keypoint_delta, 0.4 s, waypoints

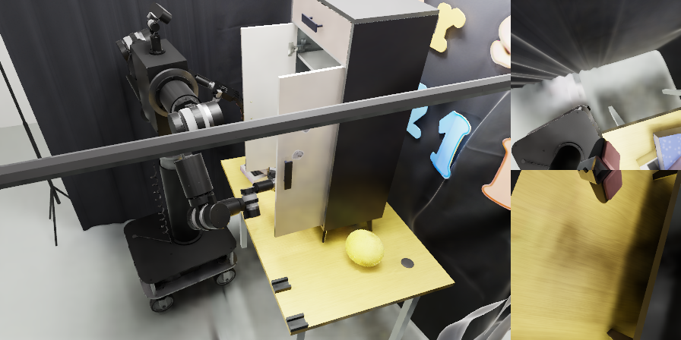R 148 1308 1487, -4 46 89, 87 46 -20, 112, tips -35 87 164, 51 205 223, 47 232 198, 47 251 167. L -202 1206 2114, 26 57 -78, -49 -62 -61, 117, tips -34 -92 163, 55 -219 212, 49 -245 186, 47 -261 153. Base. Camera 1475, 0 62 79, 100 0 0

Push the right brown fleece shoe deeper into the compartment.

R458491475521509499488495501t502501499i461482485m463482487r464481488 L500500500502503503497497497t500500500i501500500m500500500r500500500 B500500501
